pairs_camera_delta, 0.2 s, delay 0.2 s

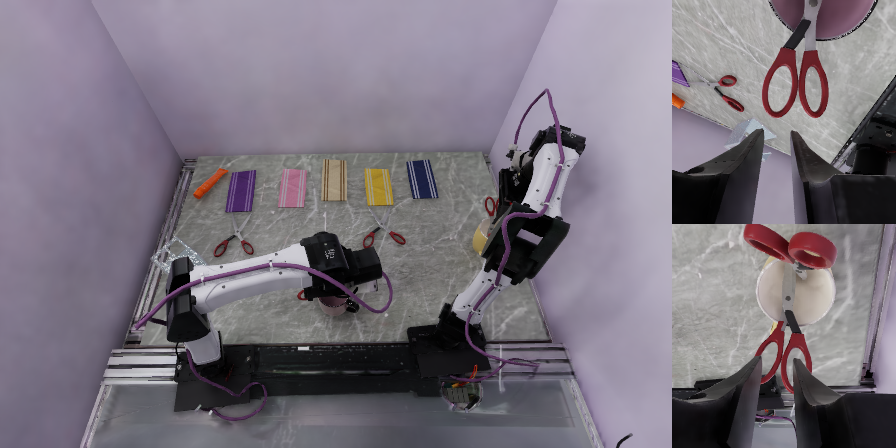R 445 -30 879, -3 38 93, 99 13 -2, 25. L -61 135 786, -9 20 98, 9 98 -19, 22. Camera 923, -2 -55 -84

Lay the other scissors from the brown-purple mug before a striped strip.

R: position x=+5 y=+18 z=-6 rotation rx=-7.3 ry=-3.8 rz=+1.9 grip=+1 | L: position x=+8 y=+12 z=+8 rotation rx=-1.4 ry=-0.4 rz=+3.1 grip=-1
